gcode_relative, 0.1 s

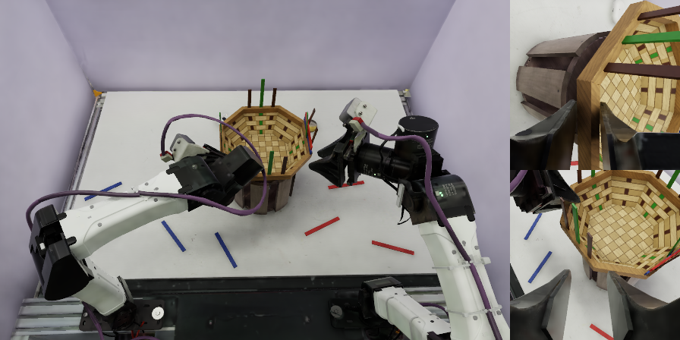R 228 -147 362, 51 81 -28, 85 -53 0, 31. L 297 43 244, 82 14 -55, 54 -49 68, 19. Camera -169 -10 927, 55 -1 -84, -1 -100 1

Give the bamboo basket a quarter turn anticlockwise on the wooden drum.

T1 G91 G1 X0.0 Y0.0 Z0.0 A0.0 B0.0 C0.0 S31.7
T2 G91 G1 X0.0 Y0.0 Z0.0 A0.0 B0.0 C0.0 S6.3
